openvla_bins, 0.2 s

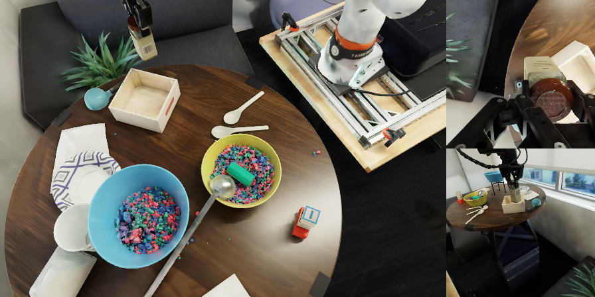R -191 -285 699, 0 46 89, 55 74 -38, 44. Camera 676, -1 -45 -89

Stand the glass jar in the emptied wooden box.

124 155 112 128 123 121 15
